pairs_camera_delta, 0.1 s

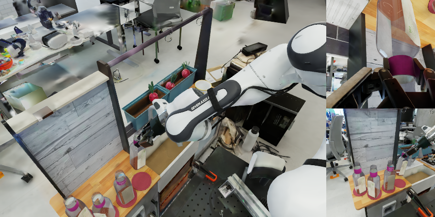R -103 138 899, -68 55 50, -8 61 -79, 39. Camera 919, 0 -71 -71

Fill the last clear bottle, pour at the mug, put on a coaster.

position x=+35 y=-11 z=+4 rotation rx=-1.3 ry=-2.3 rz=+2.1 grip=-39
